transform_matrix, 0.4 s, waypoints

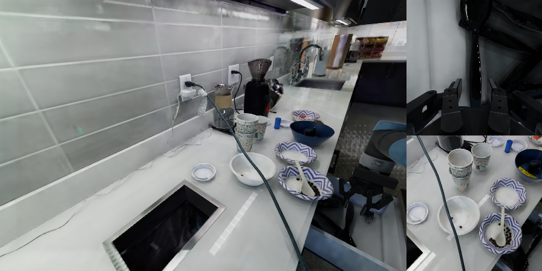R 490 -57 -96, -18 17 -97, 68 73 0, 38. Camera 94 433 426, 88 5 -48, 2 -100 -6
matrix: -0.707 0.683 -0.184 0.490 0.661 0.730 0.173 -0.057 0.252 0.001 -0.968 -0.096; gripper: 0.038

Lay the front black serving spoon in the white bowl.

matrix: -0.706 0.683 -0.190 0.483 0.660 0.731 0.176 -0.050 0.259 -0.001 -0.966 -0.125
